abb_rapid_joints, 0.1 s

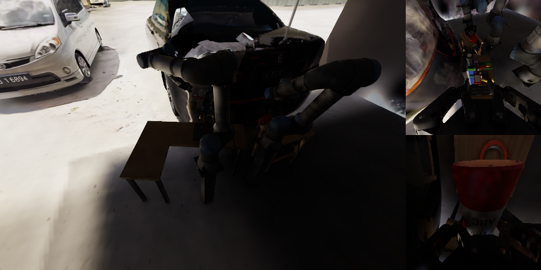R joints -103 -74 -146 -58 99 69, 216 -395 649, -11 18 -98, -99 -12 9, 71. L joints -62 -98 -85 -124 64 -210, 456 216 910, -28 -64 -71, -91 41 0, 49. Camera -509 482 1448, 66 -24 -71, -35 -94 0
T_ROB_R: MoveAbsJ [-103.1,-74.1,-145.8,-58.5,98.5,69.3], vmax, fine, tool0;
T_ROB_R: g_MoveTo 71.3;
T_ROB_L: MoveAbsJ [-61.7,-98.5,-85.5,-124.1,64.4,-209.9], vmax, fine, tool0;
T_ROB_L: g_MoveTo 49.2;

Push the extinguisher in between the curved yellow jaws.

T_ROB_R: MoveAbsJ [-90.2,-69.8,-144.1,-53.1,96.5,80.5], vmax, fine, tool0;
T_ROB_R: g_MoveTo 31.4;
